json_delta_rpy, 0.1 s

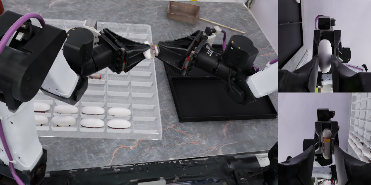R 300 -24 184, 58 81 -1, -3 1 -100, 36. L 299 27 179, 56 -82 -2, 2 -1 100, 22. Camera -266 190 713, 61 -20 -77, -12 -98 16

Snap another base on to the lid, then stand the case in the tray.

{"right": {"position": {"x": 0.8, "y": -1.2, "z": -0.1}}, "left": {"position": {"x": 2.3, "y": 2.4, "z": -1.1}, "rotation": {"roll": 0.1, "pitch": 0.1, "yaw": 0.4}, "grip": 0.00}}
